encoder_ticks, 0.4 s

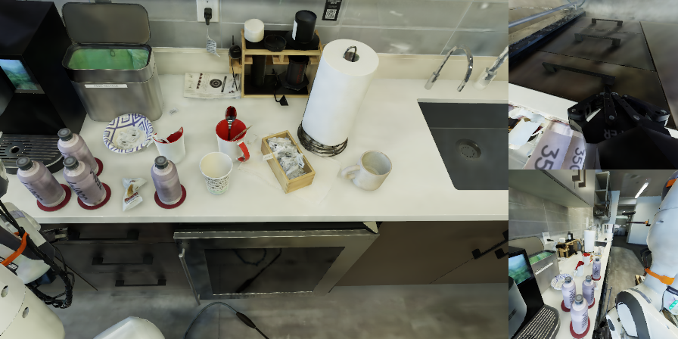R joints 45 29 0 -135 -94 147 126, 399 299 121, 57 -19 -80, -4 96 -27, 0. Camera 13 -203 1047, 56 -3 -82, 2 -100 5
2565,2379,2044,517,982,3717,3479,0

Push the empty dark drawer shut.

2570,2358,2048,504,998,3709,3474,40
